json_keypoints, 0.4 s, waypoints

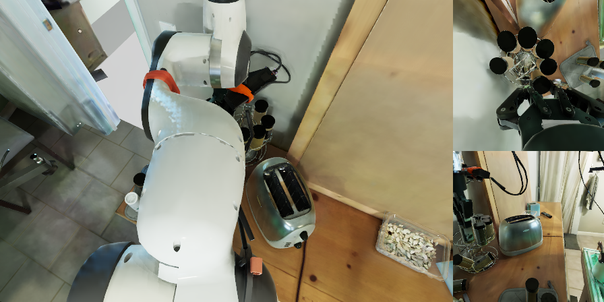R 599 246 256, 2 0 -100, -95 31 -2, 44. Camera 197 7 853, 41 25 -88, 51 -86 0
{"arm": {"points": [596.7, 245.2, 375.8, 628.9, 235.7, 256.3, 568.5, 255.4, 255.3]}}

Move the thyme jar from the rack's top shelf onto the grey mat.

{"arm": {"points": [592.0, 259.6, 449.7, 603.7, 256.1, 329.7, 580.9, 263.5, 329.6]}}
